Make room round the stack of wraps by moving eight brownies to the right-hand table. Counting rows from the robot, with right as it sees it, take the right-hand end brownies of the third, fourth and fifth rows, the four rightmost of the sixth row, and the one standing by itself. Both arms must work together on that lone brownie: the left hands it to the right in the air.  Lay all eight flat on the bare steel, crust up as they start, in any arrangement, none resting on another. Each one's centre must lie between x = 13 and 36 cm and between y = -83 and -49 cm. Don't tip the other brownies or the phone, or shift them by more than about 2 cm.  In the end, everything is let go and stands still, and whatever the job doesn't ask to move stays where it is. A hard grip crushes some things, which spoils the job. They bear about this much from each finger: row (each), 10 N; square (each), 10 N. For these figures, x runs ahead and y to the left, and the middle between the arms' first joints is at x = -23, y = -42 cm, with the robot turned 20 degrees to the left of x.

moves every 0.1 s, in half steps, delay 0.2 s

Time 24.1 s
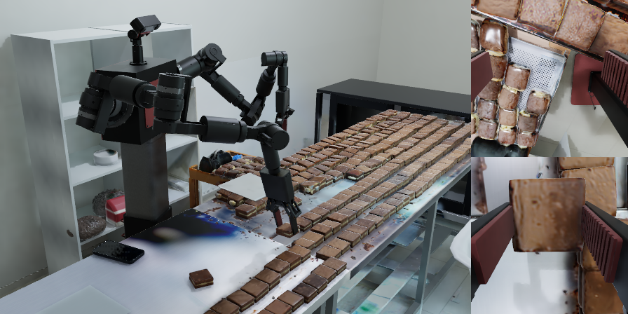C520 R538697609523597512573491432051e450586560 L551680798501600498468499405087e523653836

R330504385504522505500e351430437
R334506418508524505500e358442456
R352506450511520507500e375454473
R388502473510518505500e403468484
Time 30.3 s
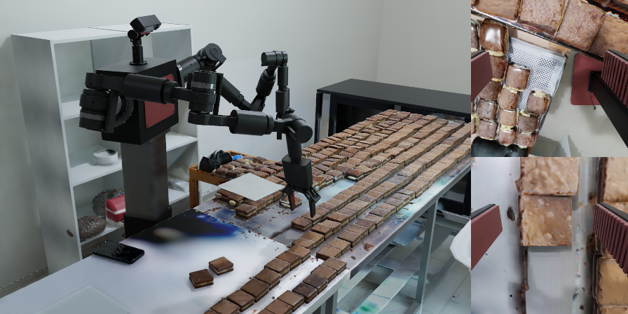C520 R558700649517597520576499435074e473593595 L551680798501600498468499405087e523653836

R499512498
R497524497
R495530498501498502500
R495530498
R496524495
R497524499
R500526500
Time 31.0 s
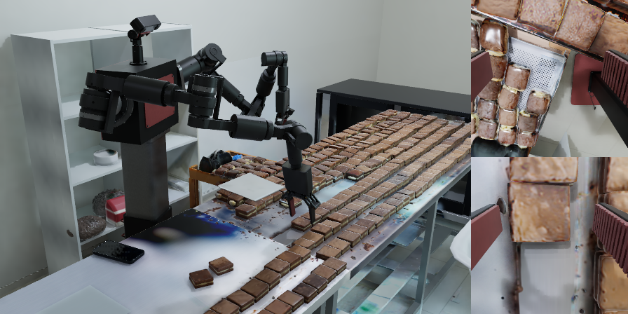C520 R557705646517597519576500435074e473595595 L551680798501600498468499405087e523653836

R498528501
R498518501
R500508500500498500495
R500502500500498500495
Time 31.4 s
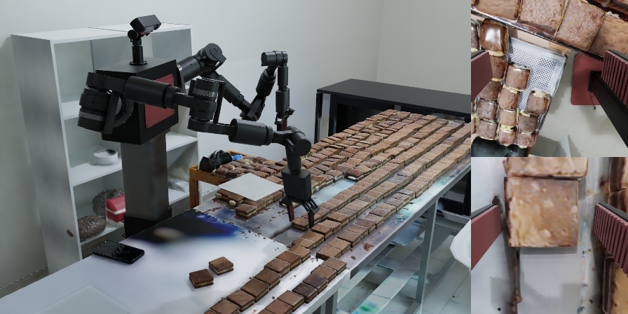C520 R557711647516597519577500436074e473598596 L551680798501600498468499405087e523653836

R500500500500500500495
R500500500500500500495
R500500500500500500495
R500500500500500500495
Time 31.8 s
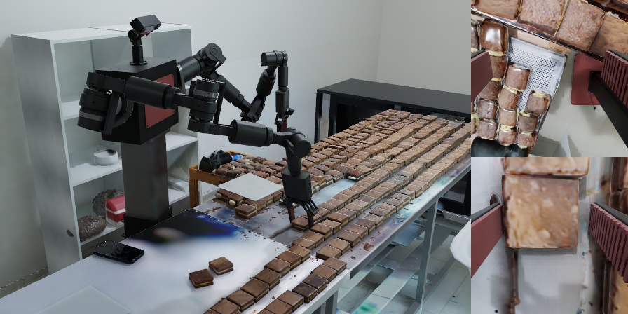C520 R557711647516597520577500436068e473598596 L551680798501600498468499405087e523653836

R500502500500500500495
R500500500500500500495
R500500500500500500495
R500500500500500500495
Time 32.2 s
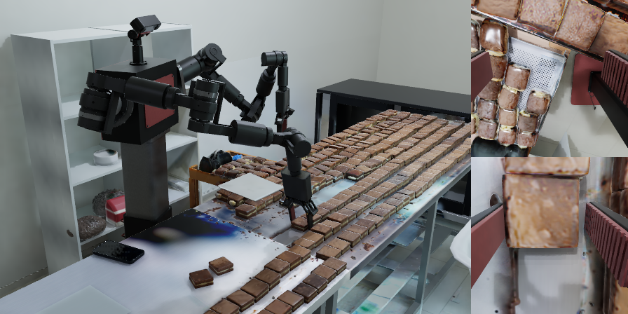C520 R557711647516597520577500436060e473598596 L551680798501600498468499405087e523653836

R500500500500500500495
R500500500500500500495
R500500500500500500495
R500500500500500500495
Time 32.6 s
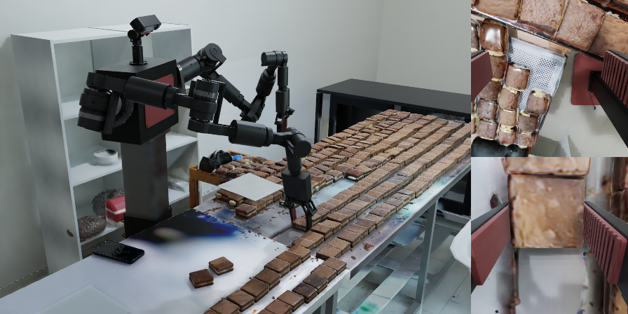C520 R557711647516597520577500436054e473598596 L551680798501600498468499405087e523653836

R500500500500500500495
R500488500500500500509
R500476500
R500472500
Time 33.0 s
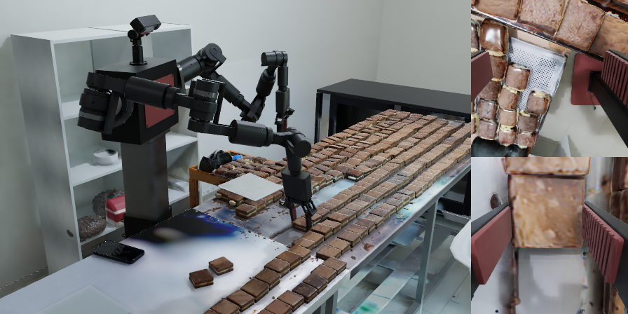C520 R557711647516597519577500436052e473598596 L551680798501600498468499405087e523653836

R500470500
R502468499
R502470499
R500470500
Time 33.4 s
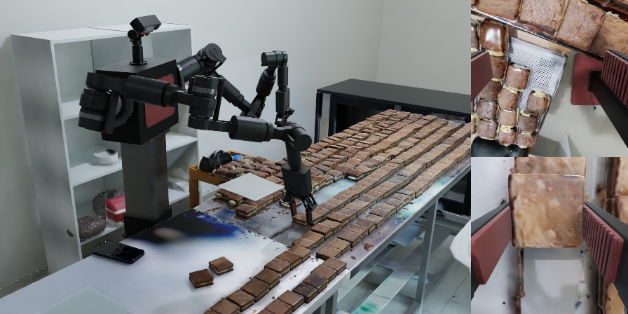C520 R557705648517597520577500437052e473595595 L551680798501600498468499405087e523653836

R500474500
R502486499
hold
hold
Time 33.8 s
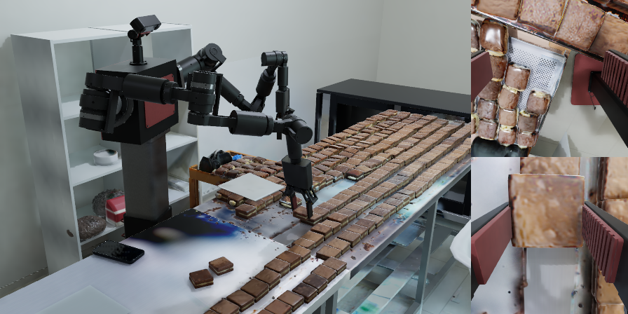C520 R557700648517597520577500437052e473592595 L551680798501600498468499405087e523653836

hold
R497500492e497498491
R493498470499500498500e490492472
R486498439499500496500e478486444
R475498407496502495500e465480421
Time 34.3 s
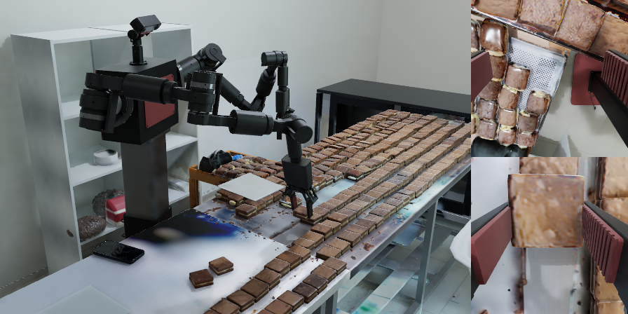C520 R556699646517597520578500437052e471591591 L551680798501600498468499405087e523653836

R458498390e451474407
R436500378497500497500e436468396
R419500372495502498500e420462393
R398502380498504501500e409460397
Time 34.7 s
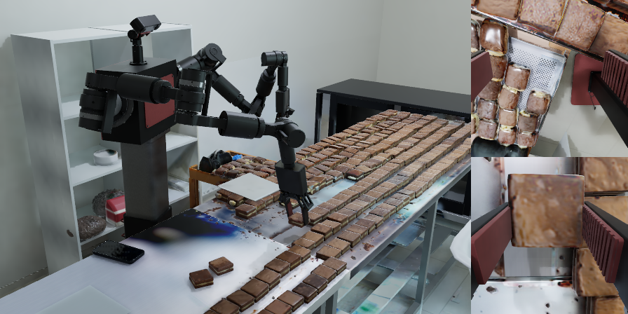C520 R548699626520596518577496437052e461586574 L551680798501600498468499405087e523653836

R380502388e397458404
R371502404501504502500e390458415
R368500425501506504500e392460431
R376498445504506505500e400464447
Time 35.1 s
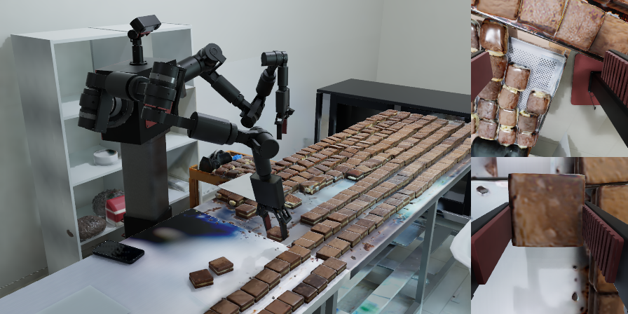C520 R528699606520597517576496436052e445579557 L551680798501600498468499405087e523653836

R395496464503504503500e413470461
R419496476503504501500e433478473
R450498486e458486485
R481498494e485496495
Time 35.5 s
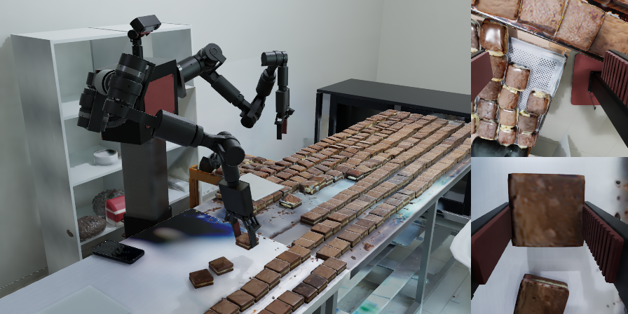C520 R505699596518597519574499433052e427573547 L551680798501600498468499405087e523653836

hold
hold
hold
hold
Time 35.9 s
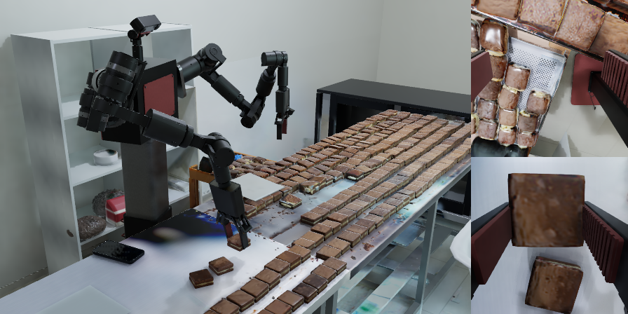C520 R500699595518597519574500433052e422571545 L551680798501600498468499405087e523653836

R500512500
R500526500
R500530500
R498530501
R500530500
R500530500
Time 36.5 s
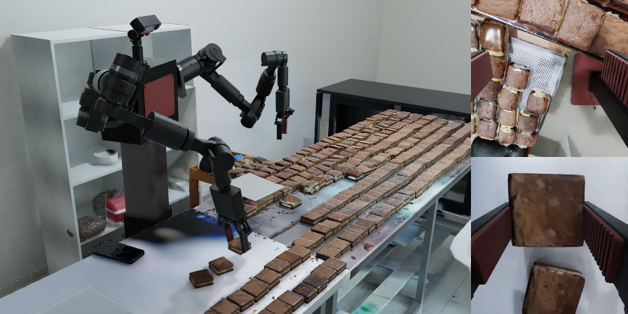C520 R501703595518596519574499432052e424572545 L551680798501600498468499405087e523653836

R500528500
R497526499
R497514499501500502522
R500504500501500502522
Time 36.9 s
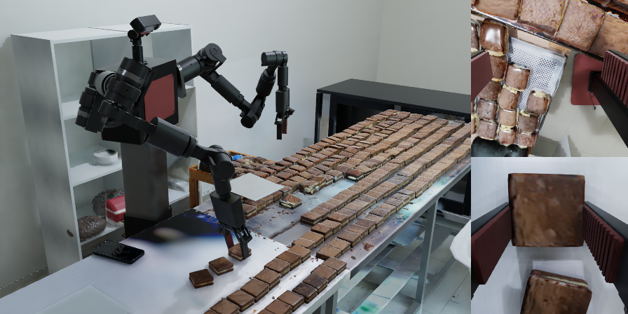C520 R501709595518596519573499432052e426574546 L551680798501600498468499405087e523653836

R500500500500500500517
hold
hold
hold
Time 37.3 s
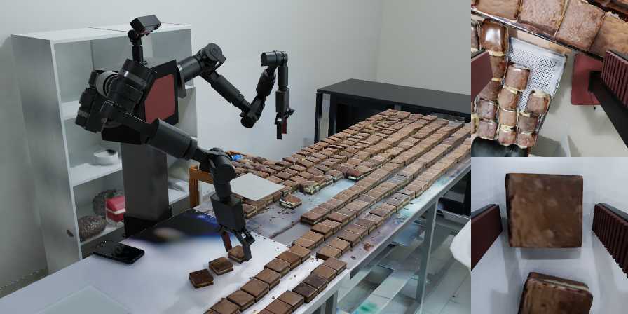C520 R501710594518597519573500432073e427575546 L551680798501600498468499405087e523653836

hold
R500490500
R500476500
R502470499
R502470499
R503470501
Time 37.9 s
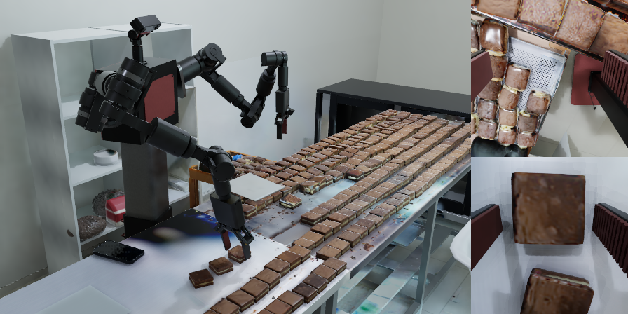C520 R500708594517597519574500433073e426574546 L551680798501600498468499405087e523653836

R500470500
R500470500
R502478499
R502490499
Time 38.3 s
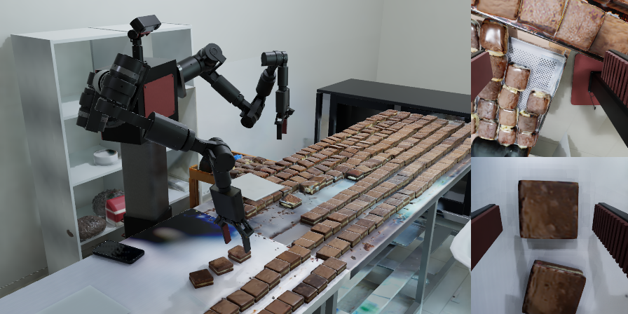C520 R500702595517597519574500433073e424572545 L551680798501600498468499405087e523653836

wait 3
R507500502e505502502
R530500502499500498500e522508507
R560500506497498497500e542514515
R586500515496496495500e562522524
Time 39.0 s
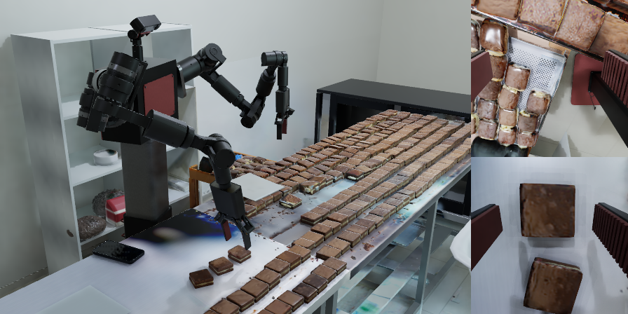C520 R501700594518597519574500432073e424572545 L551680798501600498468499405087e523653836

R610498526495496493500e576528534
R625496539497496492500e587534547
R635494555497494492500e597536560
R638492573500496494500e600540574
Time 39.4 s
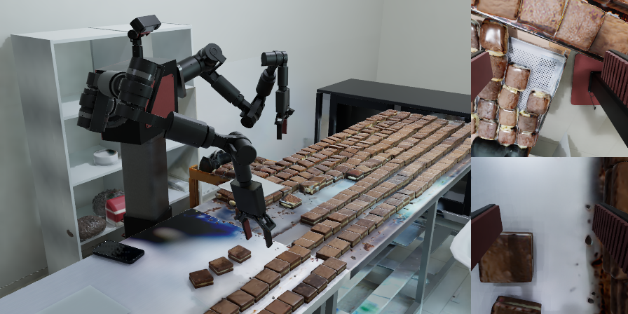C520 R520699597521596516575495434073e436576551 L551680798501600498468499405087e523653836

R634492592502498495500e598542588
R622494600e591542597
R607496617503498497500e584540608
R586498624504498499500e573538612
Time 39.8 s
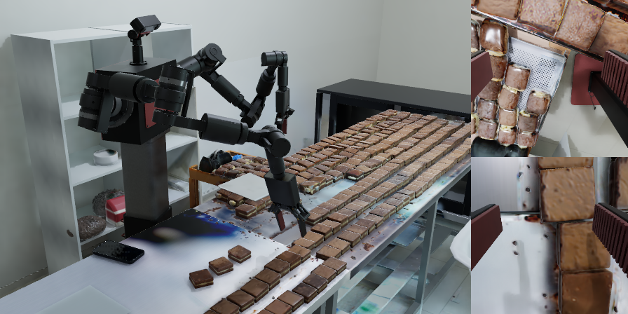C520 R548698612525595516576492435073e456584566 L551680798501600498468499405087e523653836

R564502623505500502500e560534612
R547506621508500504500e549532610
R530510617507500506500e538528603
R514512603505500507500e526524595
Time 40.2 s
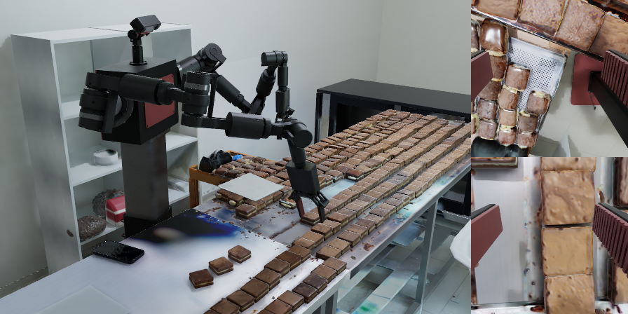C520 R565697635525595519576493435073e470592588 L551680798501600498468499405087e523653836

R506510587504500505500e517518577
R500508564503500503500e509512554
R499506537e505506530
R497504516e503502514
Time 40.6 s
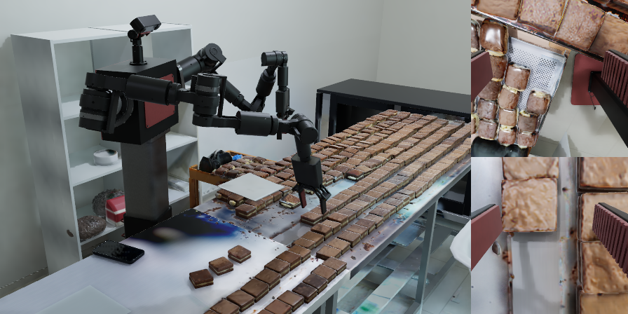C520 R568699654521595522576498435073e475596605 L551680798501600498468499405087e523653836

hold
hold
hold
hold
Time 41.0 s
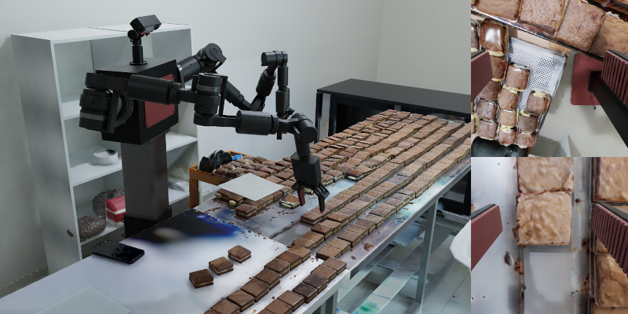C520 R568700658521595523576499435073e476597608 L551680798501600498468499405087e523653836

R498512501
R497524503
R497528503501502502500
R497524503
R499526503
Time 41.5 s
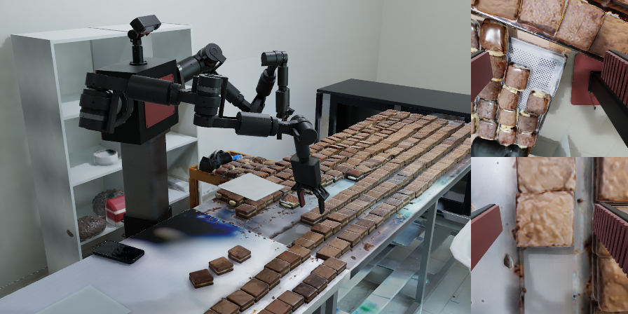C520 R568702658521595523576500435073e476598609 L551680798501600498468499405087e523653836

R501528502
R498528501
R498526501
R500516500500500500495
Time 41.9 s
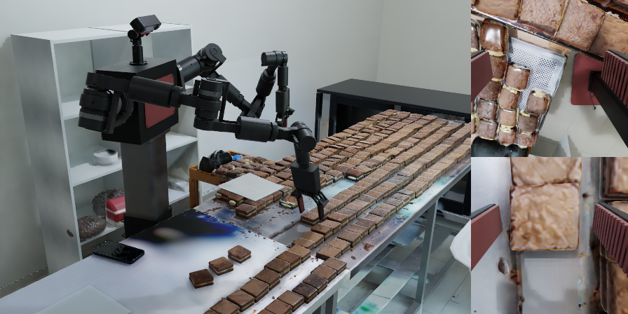C520 R567708658520595523575500434073e476601611 L551680798501600498468499405087e523653836

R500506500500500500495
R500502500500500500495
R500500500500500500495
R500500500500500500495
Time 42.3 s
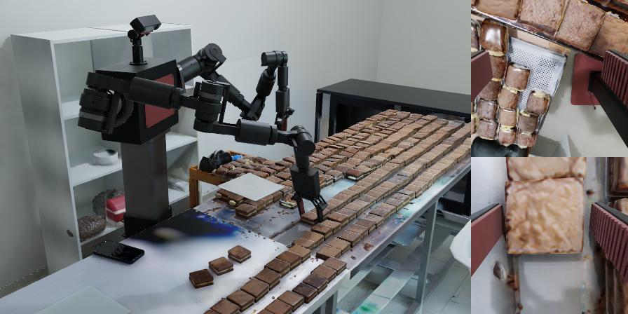C520 R567710658520595523575500434069e476602612 L551680798501600498468499405087e523653836

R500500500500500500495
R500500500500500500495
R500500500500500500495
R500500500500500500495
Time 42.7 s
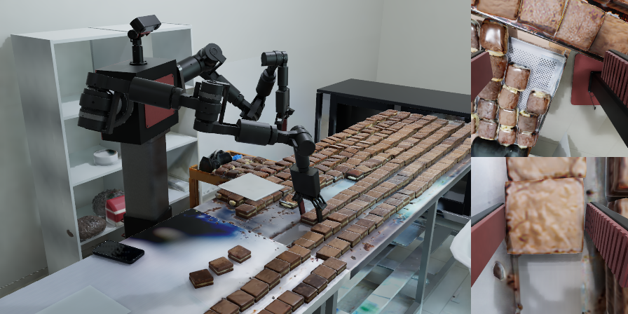C520 R567710658520595523575500434062e476602612 L551680798501600498468499405087e523653836

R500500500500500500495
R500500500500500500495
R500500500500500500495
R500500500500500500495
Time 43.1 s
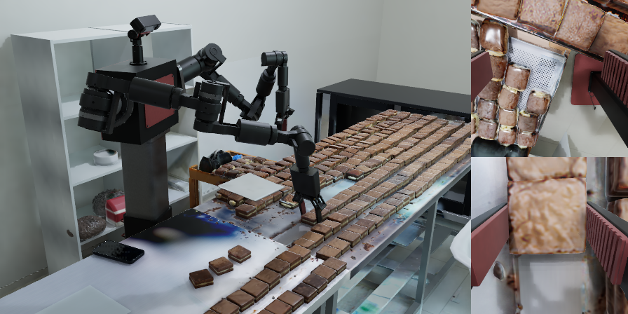C520 R567710658520595523575500434056e476602612 L551680798501600498468499405087e523653836

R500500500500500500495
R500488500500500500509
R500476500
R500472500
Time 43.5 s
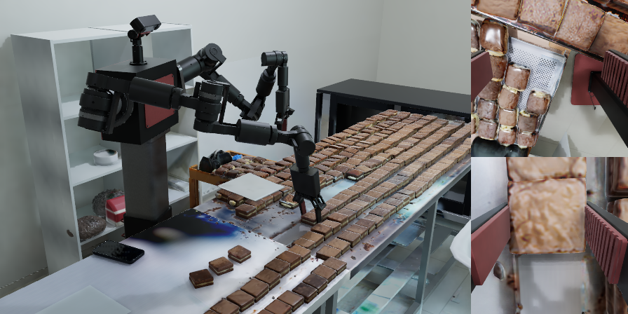C520 R567710658520595523575500434054e476602612 L551680798501600498468499405087e523653836

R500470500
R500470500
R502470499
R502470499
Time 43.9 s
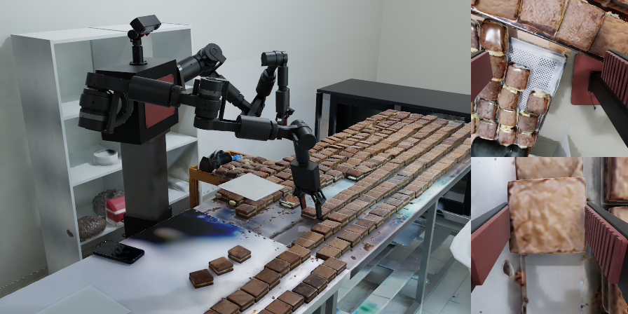C520 R567705659520595523575500434055e476599610 L551680798501600498468499405087e523653836

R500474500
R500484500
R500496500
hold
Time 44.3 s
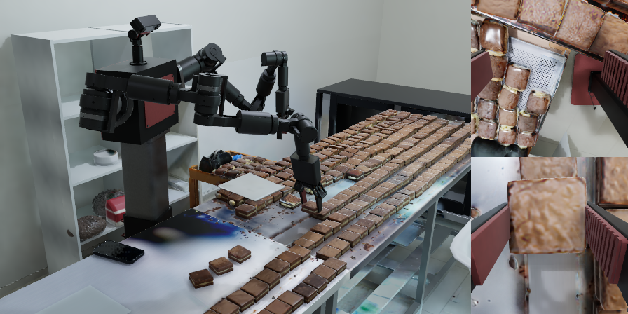C520 R568699659520595523575500434055e476597609 L551680798501600498468499405087e523653836

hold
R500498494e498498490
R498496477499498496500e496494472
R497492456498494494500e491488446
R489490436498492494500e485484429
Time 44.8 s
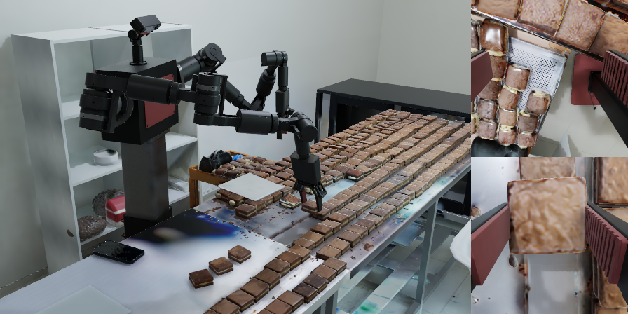C520 R567699658521595523576500435055e475596607 L551680798501600498468499405087e523653836

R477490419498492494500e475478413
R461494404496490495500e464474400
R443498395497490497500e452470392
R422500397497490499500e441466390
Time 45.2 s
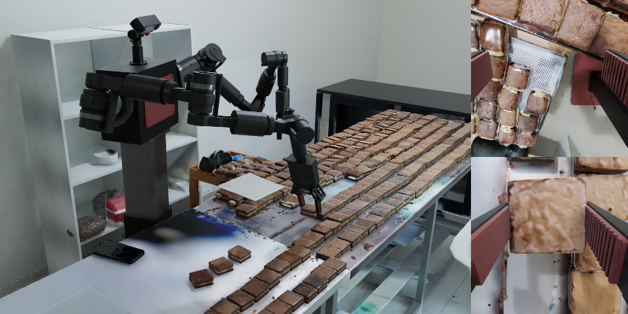C520 R564697645523594523579495439055e471592591 L551680798501600498468499405087e523653836

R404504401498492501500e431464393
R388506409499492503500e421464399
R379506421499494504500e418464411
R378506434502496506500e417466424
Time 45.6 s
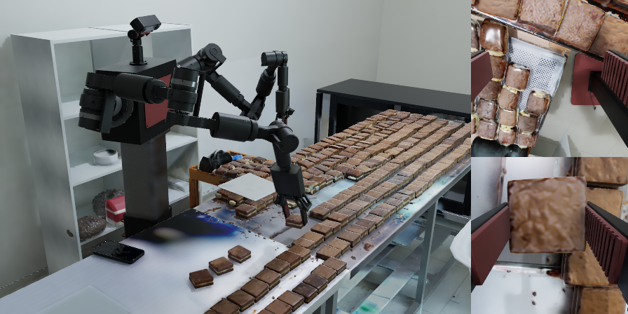C520 R547697625522595523584494445055e459585570 L551680798501600498468499405087e523653836

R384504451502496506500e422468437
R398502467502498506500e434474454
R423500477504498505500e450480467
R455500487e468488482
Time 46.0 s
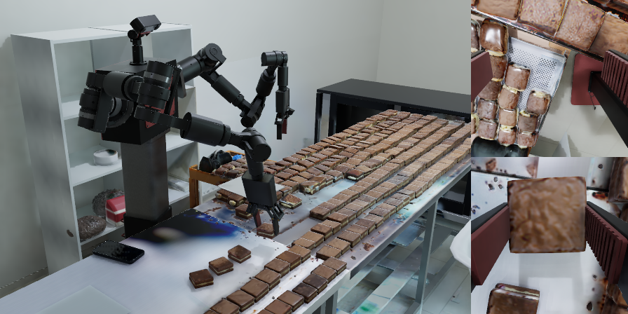C520 R522698613517595525586498449055e443578555 L551680798501600498468499405087e523653836

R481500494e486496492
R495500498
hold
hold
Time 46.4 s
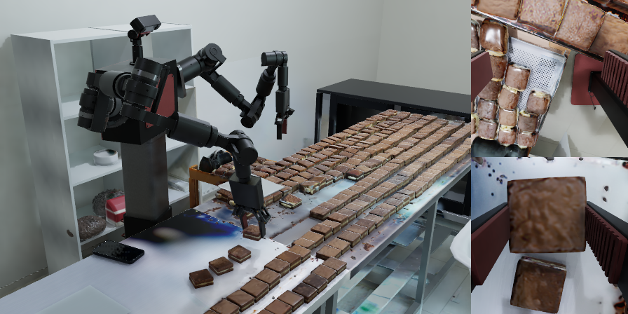C520 R513699611515595526586500449055e437576551 L551680798501600498468499405087e523653836

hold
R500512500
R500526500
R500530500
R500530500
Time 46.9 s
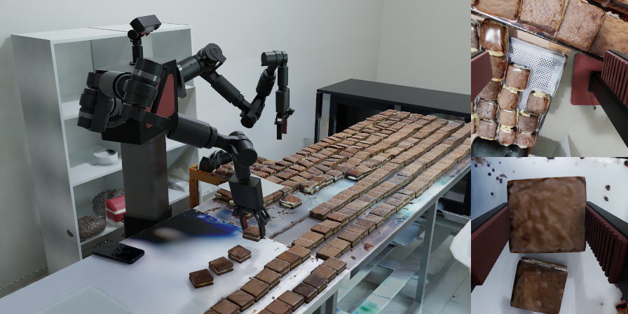C520 R513700611516595527586500449055e437577551 L551680798501600498468499405087e523653836

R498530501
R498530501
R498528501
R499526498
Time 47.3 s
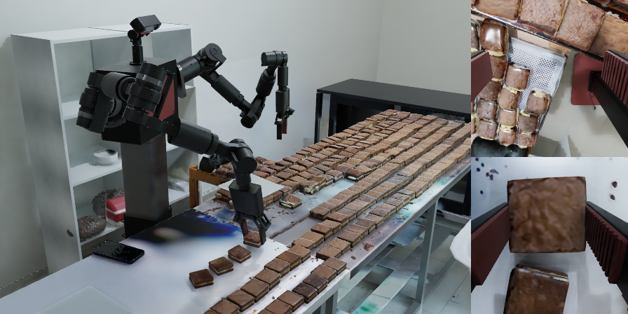C520 R514705611516595527586500449055e439579551 L551680798501600498468499405087e523653836

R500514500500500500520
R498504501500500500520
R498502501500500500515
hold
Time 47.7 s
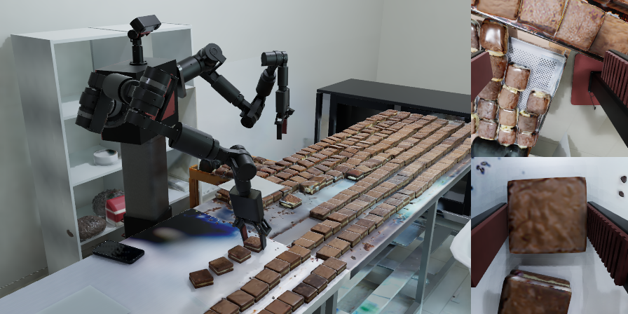C520 R514709611516595527586500449071e440581552 L551680798501600498468499405087e523653836

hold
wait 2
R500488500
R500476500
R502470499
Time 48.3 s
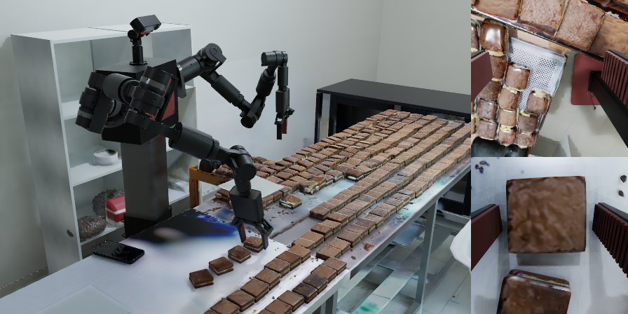C520 R514709611516595527586500449073e440581552 L551680798501600498468499405087e523653836

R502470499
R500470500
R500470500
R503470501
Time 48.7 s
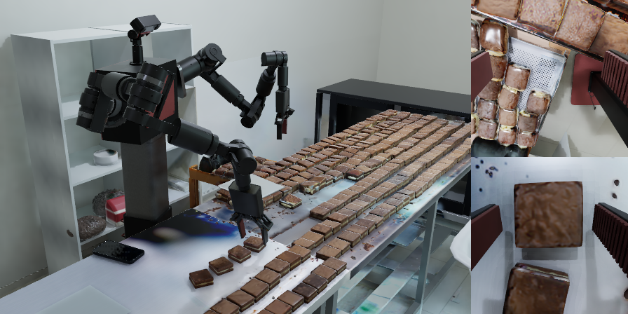C520 R514704611516595526586500449073e438578551 L551680798501600498468499405087e523653836

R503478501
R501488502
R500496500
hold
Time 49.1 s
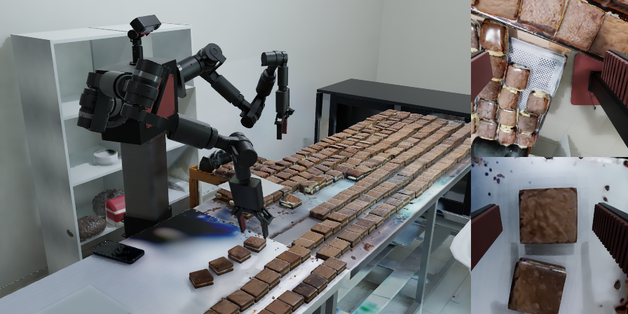C520 R514700611516595526586500449073e437577551 L551680798501600498468499405087e523653836

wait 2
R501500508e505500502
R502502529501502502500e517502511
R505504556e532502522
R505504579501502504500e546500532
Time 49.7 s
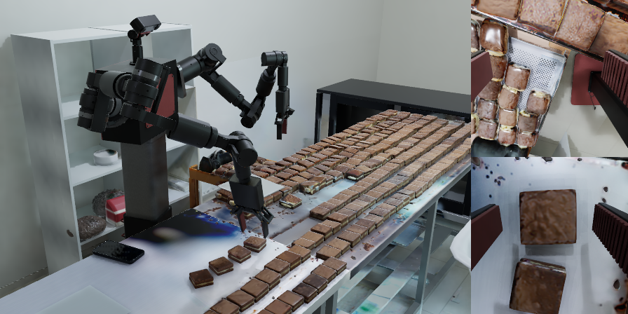C520 R515699612516595527585500447073e439576552 L551680798501600498468499405087e523653836

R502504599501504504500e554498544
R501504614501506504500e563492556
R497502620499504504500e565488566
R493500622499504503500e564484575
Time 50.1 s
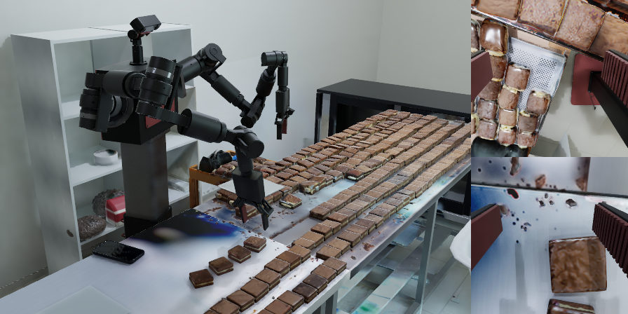C520 R515700629514595527582504443073e447576559 L551680798501600498468499405087e523653836

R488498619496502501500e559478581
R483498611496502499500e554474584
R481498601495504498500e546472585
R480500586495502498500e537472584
